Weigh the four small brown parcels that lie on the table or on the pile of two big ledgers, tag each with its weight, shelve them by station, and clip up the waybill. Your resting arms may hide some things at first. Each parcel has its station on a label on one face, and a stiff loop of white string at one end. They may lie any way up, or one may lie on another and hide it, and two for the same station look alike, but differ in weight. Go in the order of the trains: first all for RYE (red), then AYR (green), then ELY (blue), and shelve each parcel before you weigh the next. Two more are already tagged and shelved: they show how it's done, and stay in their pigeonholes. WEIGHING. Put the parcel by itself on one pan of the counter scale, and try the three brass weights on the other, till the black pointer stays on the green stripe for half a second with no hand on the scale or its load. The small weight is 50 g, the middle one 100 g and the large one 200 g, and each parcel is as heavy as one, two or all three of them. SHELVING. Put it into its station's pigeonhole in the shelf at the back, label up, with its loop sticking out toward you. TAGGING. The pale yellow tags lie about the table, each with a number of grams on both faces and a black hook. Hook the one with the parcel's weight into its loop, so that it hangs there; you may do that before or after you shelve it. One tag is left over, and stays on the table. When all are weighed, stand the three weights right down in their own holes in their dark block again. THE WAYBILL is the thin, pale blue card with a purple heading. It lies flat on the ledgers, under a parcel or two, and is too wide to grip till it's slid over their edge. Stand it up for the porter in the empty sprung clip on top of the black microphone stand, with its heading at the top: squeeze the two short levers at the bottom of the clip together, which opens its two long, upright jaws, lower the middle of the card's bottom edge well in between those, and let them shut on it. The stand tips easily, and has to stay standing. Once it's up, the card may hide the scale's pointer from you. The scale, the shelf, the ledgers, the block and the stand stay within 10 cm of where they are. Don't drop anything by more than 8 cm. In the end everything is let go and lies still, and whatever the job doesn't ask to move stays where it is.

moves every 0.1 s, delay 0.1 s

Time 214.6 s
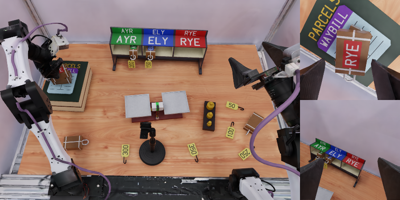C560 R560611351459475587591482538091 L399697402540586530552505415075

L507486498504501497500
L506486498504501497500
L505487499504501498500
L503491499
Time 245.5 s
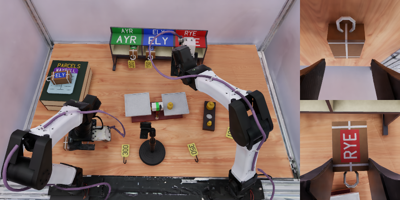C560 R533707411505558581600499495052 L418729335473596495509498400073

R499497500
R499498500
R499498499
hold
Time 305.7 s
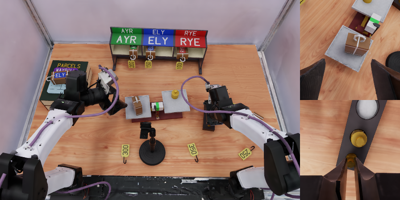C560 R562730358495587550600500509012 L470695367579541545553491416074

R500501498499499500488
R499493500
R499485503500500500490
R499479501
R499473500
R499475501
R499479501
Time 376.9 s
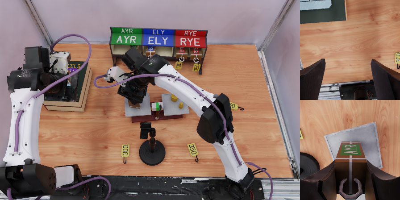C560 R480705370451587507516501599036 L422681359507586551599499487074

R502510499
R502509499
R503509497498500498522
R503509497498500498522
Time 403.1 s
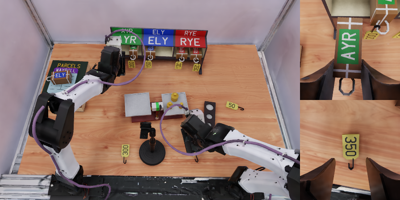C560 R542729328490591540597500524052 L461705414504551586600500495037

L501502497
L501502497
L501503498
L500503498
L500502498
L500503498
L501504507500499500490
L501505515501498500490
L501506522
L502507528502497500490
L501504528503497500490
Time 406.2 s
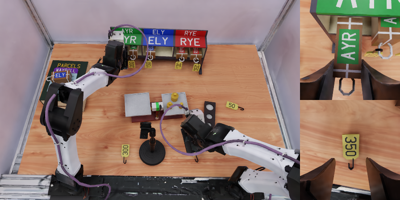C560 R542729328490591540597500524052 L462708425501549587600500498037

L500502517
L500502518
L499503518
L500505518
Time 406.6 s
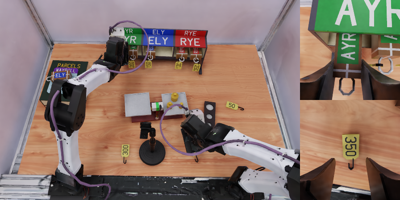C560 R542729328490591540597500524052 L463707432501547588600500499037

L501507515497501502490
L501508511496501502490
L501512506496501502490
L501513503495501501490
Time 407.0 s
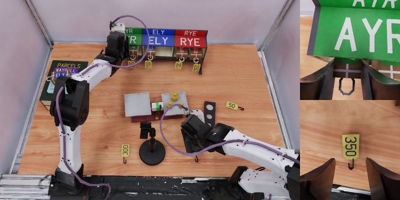C560 R542729328490591540597500524052 L463707439500545589600500500037

L500512499496501501490
L499511499496501501490
L499512499497501500490
L499512498497501500490
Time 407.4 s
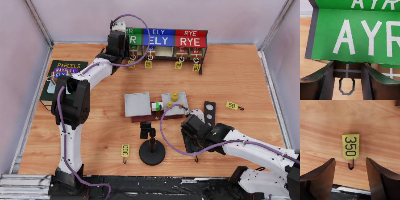C560 R542729328490591540597500524052 L463707440500546589600501500037

L500512498497501500490
L499512498497501500490
L500512498497501500490
L499511499497501500490
L500503498
L501502497
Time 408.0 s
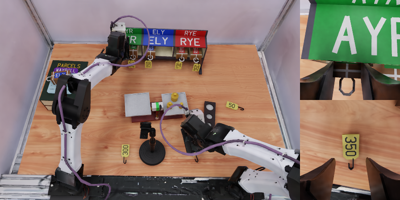C560 R542729328490591540597500524052 L463709440500547588600501500037

L501502497
L500502498
L500502498
L500502498
L500502498
L500502498
L500502498
L500502498
R496510506502499502500 L500502498
R491520512503497503500 L500502498
R496527508502498501500 L500502498
R504532501499499499500 L500502498
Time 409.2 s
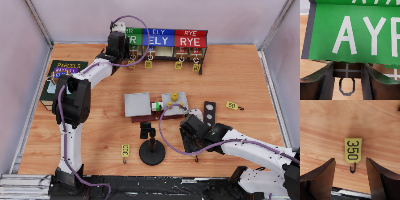C560 R541731330489591541597500526052 L463709440500548588600501500037

R506522498 L500502498
R504513500 L499502498
R502510501 L499502498
R503513500 L500502498
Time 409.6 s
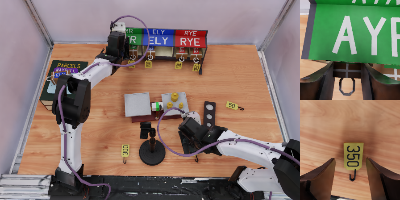C560 R541736330489591540596500527052 L463709440500548588600501499037

R505517499 L500502498
R506519498 L500502498
R505515499 L500502498
R504510499 L499502498
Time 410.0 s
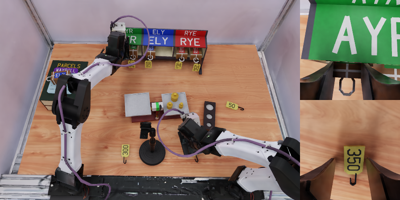C560 R541739330489591540596500527052 L463709440500548588600501499037

R506510498 L500502498
R507510497 L500502498
R507510497499501499466 L500502498
R507510497499501499466 L500501498
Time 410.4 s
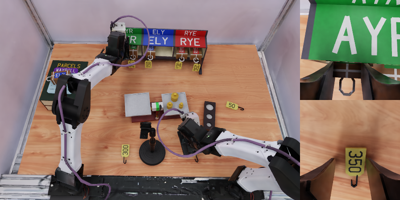C560 R540739330488590541596501527048 L463709440500548588600501499037

R508509496498501499475 L500502498
R509510495498501498488 L499502498
R508510495498501498488 L499502498
R508510495498501498488 L500502498
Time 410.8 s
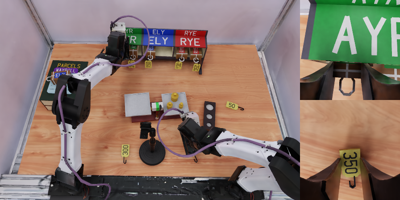C560 R540739331487590542596501528031 L463709440500548588600501499037

R508510495 L500502498
R508510495 L500501498
R508509495 L500501498
R508509495 L500502498
R508509495 L499501498
R508509495 L499502498
R508509495 L499502498
R508509495 L500501498
R508509495 L500502498
R508509495 L500501498
R508509495498501498490 L499501498
R508509495498501498490 L500501499
R508509495498501498490 L500502499
R508509495498501498490
R508509495498501498490
R508509495498501498490 L500501499500500501514
R508509495498501498490 L500501499500500501509
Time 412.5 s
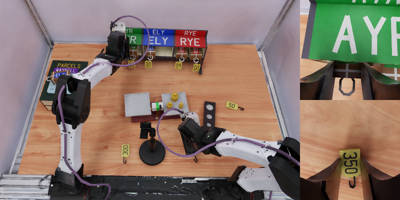C560 R540739331487590542596501528031 L463709440500548588600501499037

R508509494498501498490 L500501499500500500508
R508509495498501498490 L502496503
R508509495498501498490 L503492506504500499500
R508509495498501498490 L503491506504500499500
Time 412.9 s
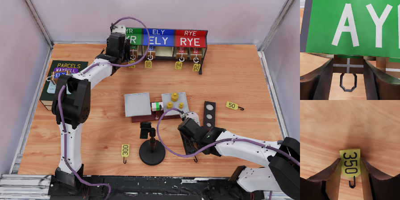C560 R540739331487590542596501528031 L462712438499552586600503499046

R508509495498501498490 L503491506504500499500
R508509495498501498490 L502491506504500499500
R508509494498501498490 L504490497505500498500
R509509494498501498490 L505489488505500498500
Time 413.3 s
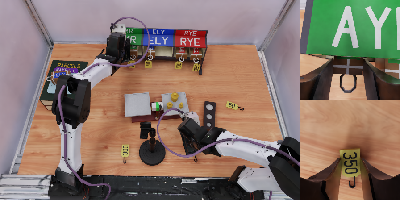C560 R540739331487590542596501528031 L462711438500550586600502499046

R512494490496501496490 L503491473503500499500
R516479486494500494490 L502491464501500500500
R511461488493497494490 L501478463499502502500
R500444494495493496490 L499468466498503504500
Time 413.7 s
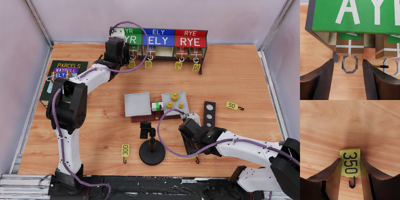C560 R542738329490592539596498528031 L462710430501550587600502498046

R482430507498489499490 L492452468492505508500
R476428511498486499490 L486446464486507513500
R470430515498484498490 L476456447471511518500
R467436518497482497490 L467467430461514521500
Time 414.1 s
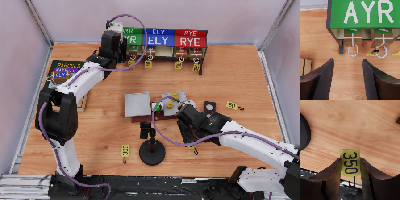C560 R535717334485591539593500536031 L461692423502550586600507494046

R463443520497481496490 L460477420457517520507
R459446523497480497490 L453483418456518518507
R455452526498480498490 L449487429463520513506
R453458529498479498490 L450487440471522509500
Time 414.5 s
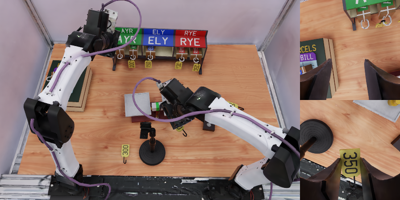C560 R520699344479591536586500551031 L451673409504570571596518478052

R450469532498479499490 L450514437470523505500
R449478534498480499490 L450531429467524502500
R447495537499481500490 L454545430471522499500
R446507539500481500490 L458552434475520497500
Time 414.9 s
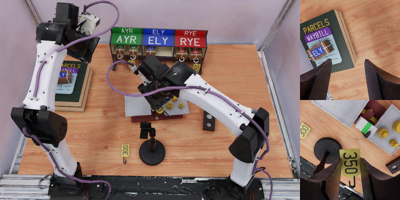C560 R500690357472591532575500566031 L432672395509584554590516459053

R449523538501483501490 L468555445481516495500
R453533538502484502490 L476552457485514494500
R465537530502488502490 L486543469489510494500
R469532528503491504490 L492534477491507495500
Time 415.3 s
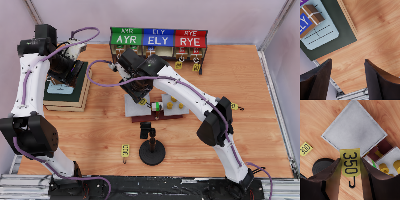C560 R484702369469592526564500577031 L419687378516592535585505448053

R481520519503494504490 L499521487494505496500
R488510513503496505490 L502511492496504496500
R493498509503498505490 L504506494497503496500
R496494506502499504490 L504506493496502496500
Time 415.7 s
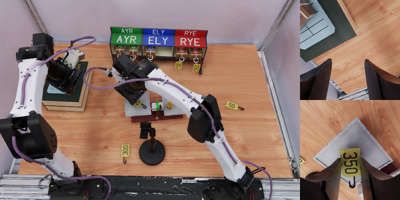C560 R480714373469592524560500580031 L417692375518593532583503444053

R497489505502499504490 L504506492496501496500
R497489504502499504490 L504507492495501496500
R497489504502499504490 L503506492495500497500
R497489504502500504490 L503505493496500498500
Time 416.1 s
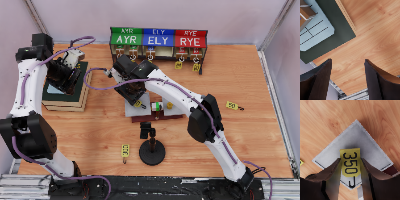C560 R479714374468592524559500581031 L417693375520593532582502443053

R499489503502500503490 L502505493496500499500
R499490502 L502504494496500499500
R500491501 L501503496
R499491500 L500502498
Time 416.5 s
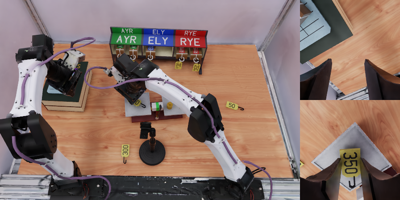C560 R479714375467591524559500581031 L418693373522593529582499443053

R500491500 L500501500
R500492500
R500492500 L500501502
R500495499 L500501502
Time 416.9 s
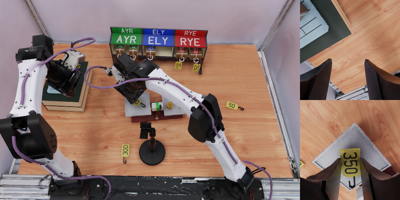C560 R479713375466591525559500581031 L418693373522593528582498443053

L499501502
L499500502
R500503499 L499500502
R500503499 L500499502
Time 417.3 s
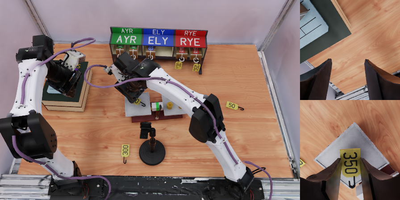C560 R479711375465590526559500581031 L418694373522594528582497443053

R500503500 L500498502
R500503500 L499498502
R500503500 L499498502
R500503500 L500498502
R500502500 L500498502
R500502499 L499498501
R500503499
R500502499
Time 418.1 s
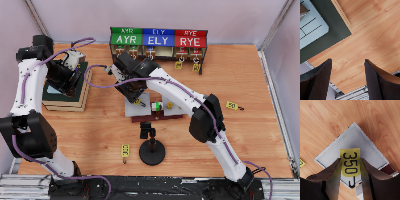C560 R479711375465590526559500581031 L418694373522594528582498443053

R500502500
R498509502501499501490
R496517505502498502490
R499522503501498501490
R501516501500499501490
R499503502502499503490
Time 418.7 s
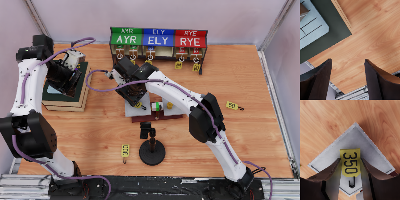C560 R479718374467591524558500581031 L418694373522593528582498443053

R499499502
R499501502
R499502502
R500502502500500500515
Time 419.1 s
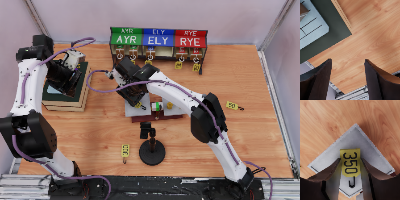C560 R479718375465590525558500581031 L418694373522593528582498443053

R500502502500500500515
R500502501500500500513
R501502501
R501503501
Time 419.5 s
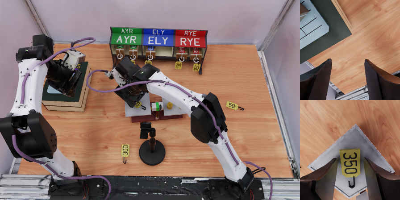C560 R479718375465590525558500581045 L418694373522593528582498443053

R501502500
R501502500
R501502500
R501502500
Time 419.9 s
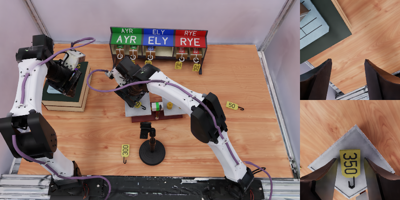C560 R479718375464590525558501581045 L418694373522593528582498443053

R503491499
R505479498500502499500
R519464497500511500500
R534449495501519500500
R556442495502529502484 L511502500500505502500
R574438495504536503484 L521504500500510504500
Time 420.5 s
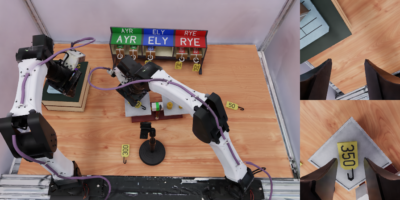C560 R483713374467591527563500577043 L418694373522594528582498443053

R586446494504539503488 L540506498499522508500
R587456495505539503500 L556508496498532510500
R586471494504536502500 L566509494497540513500
R584481494503534502500 L567511492495544514500
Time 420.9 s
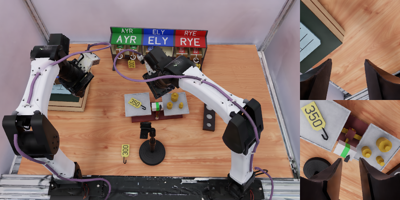C560 R509697372476589540585500552029 L431694374522595524568503427053

R582487496503527502500 L563512492494547516500
R581489498504522503500 L560511494493548517500
R580496499505513503500 L557511493494548517500
R577501499505506502500 L556511492494549517500
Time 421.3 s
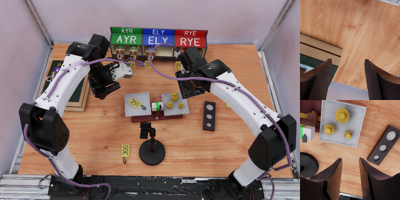C560 R537695369487588545596500527029 L454696374518598512526507404053

R567508499504500501500 L555514492495549517500
R557512500503497501500 L555516494495549517500
R540514499502497500500 L550523496496544516500
R529513498501497500500 L544528497497540514500
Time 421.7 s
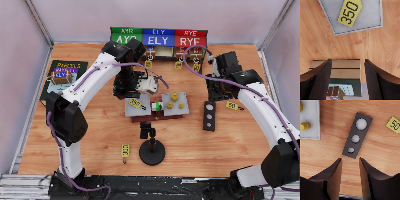C560 R562699367491588547598500518029 L474699374510599504477506403053

R513505500502497500500 L524531493496528512500
R502498503503497501500 L509530492496518509500
R497494504503497501500 L500520493497510507500
R497494504502498501500 L497515494497506505500
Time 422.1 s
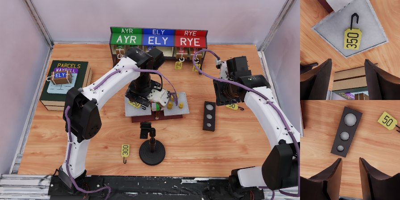C560 R568703366492588547598500518029 L484706374502600501452502412053

R497495503 L497511495498504504500
R497495502 L498510494498503504500
R497495502 L497510493497502504500
R498495503 L497510493497502504500
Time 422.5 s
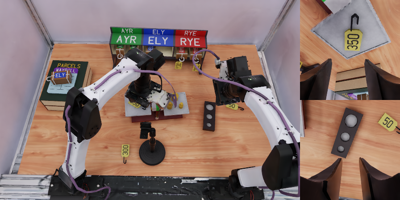C560 R568703366491588547598500519029 L484707374502600501450502414053

R499495503 L498509493497502504500
R499495503 L499507494498501503500
R499495503 L500505496
R500496502 L499503497
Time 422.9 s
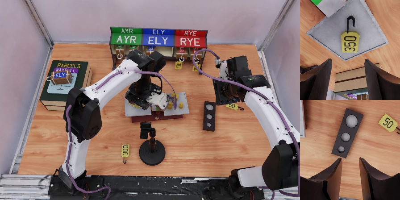C560 R568702367490588547598500520029 L484708373499600500448499414053

L499502499
hold
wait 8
L503511502501501499500
L506522504502502498500
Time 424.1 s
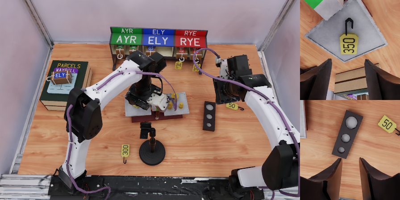C560 R568701367490587548598500520029 L484709372498600499448498415053

L503526502501502499500
L503522502501502499500
L505510504502501498500
L506504504503501498500
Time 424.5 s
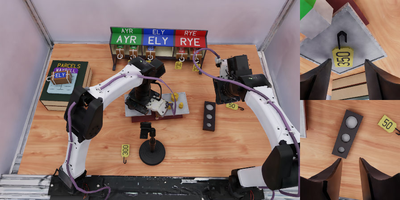C560 R568701367490587548598500520029 L482717371496600496448495415053

L506503505503501498500
L505506504502501498500
L504509503502502498500
L504512503502502498500
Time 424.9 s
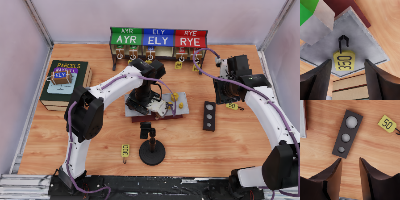C560 R568701367490587548598500520029 L483719371496600497448496415053

L504510503
L504505503
L504501503
L504500503
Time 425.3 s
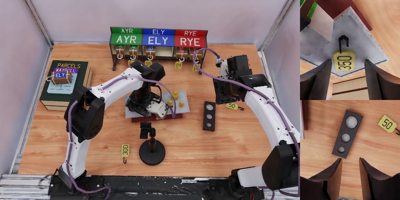C560 R568701367490587548598500520029 L483721371497600497448496415053

L504500503501501499466
L504500502501501499466
L502500500500501499476
L500500497499501500489
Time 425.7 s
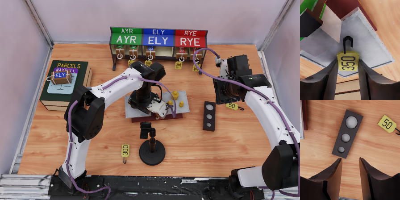C560 R568701367490587548598500520029 L484722373498600500447499415031

L500500497499500500489
L500500497499500500489
L500500497
L500500497
L500500497
L500500497
L500500498
L500499498
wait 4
L499489497498500500490
L498478495
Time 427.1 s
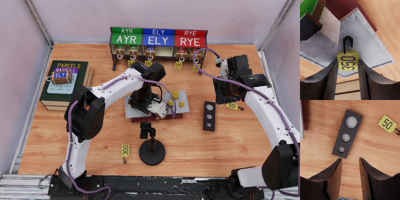C560 R568701367490587548598500520029 L484722373498600500447499415031

L500465498501495494490
L502455503505490487490
L496452510511481476490
L488452519517472467490
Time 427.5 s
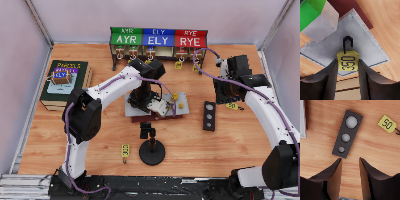C560 R568701367490587548598500520029 L484716371503600499449501414031

L475459529520466463490
L473464541523463460490
L478470551524463460490
L481475555525463460490
